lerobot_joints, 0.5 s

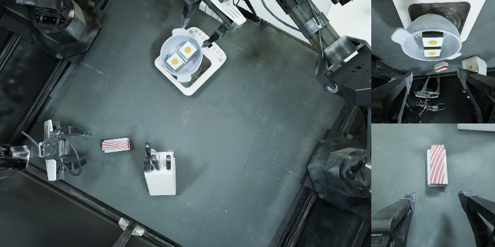R joints -71 21 19 46 71 -129, 284 -211 61, -40 57 -71, 82 58 0, 58. L joints -25 47 -49 37 94 83, -107 -84 158, 57 -21 -80, 30 95 -3, 62. Camera 152 27 778, -8 -4 -100, -47 88 0
{"right_j1.pos": -70.8, "right_j2.pos": 21.1, "right_j3.pos": 18.9, "right_j4.pos": 46.1, "right_j5.pos": 70.7, "right_j6.pos": -129.0, "right_grip.pos": 92, "left_j1.pos": -24.6, "left_j2.pos": 47.1, "left_j3.pos": -48.7, "left_j4.pos": 36.9, "left_j5.pos": 94.3, "left_j6.pos": 82.9, "left_grip.pos": 98}

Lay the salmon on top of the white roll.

{"right_j1.pos": -70.8, "right_j2.pos": 21.1, "right_j3.pos": 18.9, "right_j4.pos": 46.1, "right_j5.pos": 70.7, "right_j6.pos": -129.0, "right_grip.pos": 92, "left_j1.pos": -26.8, "left_j2.pos": 49.9, "left_j3.pos": -54.5, "left_j4.pos": 37.0, "left_j5.pos": 98.2, "left_j6.pos": 84.0, "left_grip.pos": 100}
